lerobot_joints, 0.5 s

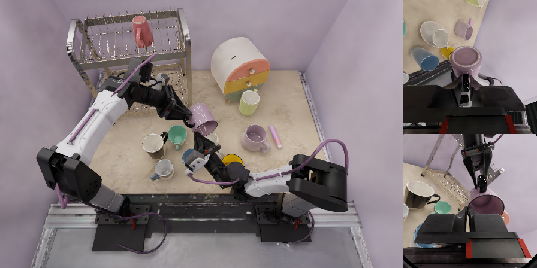R joints 71 89 26 78 30 -51, 230 23 229, 75 62 22, 34 -65 67, 4. L joints -19 90 89 -54 45 -55, 282 56 285, 13 -79 -59, 28 -54 79, 18. Camera -114 10 858, 49 -1 -87, 0 -100 1
{"right_j1.pos": 70.5, "right_j2.pos": 89.3, "right_j3.pos": 25.8, "right_j4.pos": 78.5, "right_j5.pos": 30.3, "right_j6.pos": -51.4, "right_grip.pos": 5, "left_j1.pos": -19.4, "left_j2.pos": 89.7, "left_j3.pos": 88.7, "left_j4.pos": -54.4, "left_j5.pos": 44.7, "left_j6.pos": -54.7, "left_grip.pos": 21}

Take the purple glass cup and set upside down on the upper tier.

{"right_j1.pos": 70.3, "right_j2.pos": 88.9, "right_j3.pos": 25.7, "right_j4.pos": 78.0, "right_j5.pos": 29.8, "right_j6.pos": -51.1, "right_grip.pos": 38, "left_j1.pos": -19.4, "left_j2.pos": 89.7, "left_j3.pos": 88.6, "left_j4.pos": -54.4, "left_j5.pos": 44.4, "left_j6.pos": -54.7, "left_grip.pos": 0}
